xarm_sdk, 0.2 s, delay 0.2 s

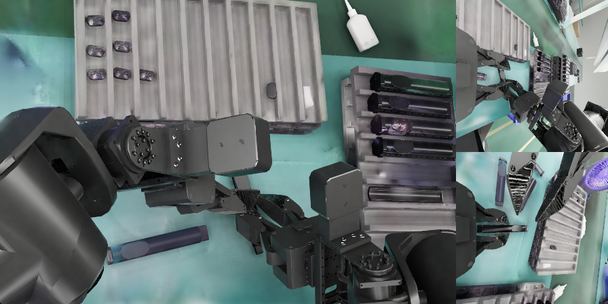R 206 -113 16, 49 13 -86, 26 -97 0, 20. L 232 -76 109, 1 -82 -58, -100 -1 0, 34. Camera 146 199 748, 16 -36 -92, -6 -93 35
right.set_servo_cartesian([205.9, -112.6, 15.7, 179.8, -30.1, 15.2])
right.set_gripper_position(188)
left.set_servo_cartesian([232.0, -76.0, 109.2, -179.9, -54.9, -89.8])
left.set_gripper_position(309)

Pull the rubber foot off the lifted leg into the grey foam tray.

right.set_servo_cartesian([210.8, -127.9, 56.2, 180.1, -30.3, 34.1])
right.set_gripper_position(0)
left.set_servo_cartesian([231.8, -76.0, 109.2, -179.8, -54.9, -89.8])
left.set_gripper_position(320)
